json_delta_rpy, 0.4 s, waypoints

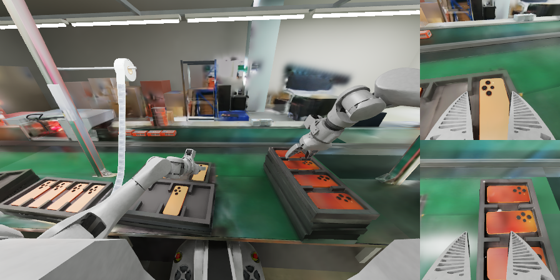R 300 -405 283, 48 -2 -88, -5 -100 0, 86. L 434 116 109, 76 -20 -62, -26 -96 -1, 89. Base. Camera -239 26 654, 89 1 -45, 0 -100 -1

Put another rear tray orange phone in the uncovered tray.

{"right": {"position": {"x": 0.2, "y": -0.2, "z": 0.1}, "grip": 0.73}, "left": {"position": {"x": 6.2, "y": -4.5, "z": 2.5}, "rotation": {"roll": -0.4, "pitch": -0.2, "yaw": 0.0}}, "base": {"forward": -0.1, "left": 0.0, "turn_left": 0.0}}
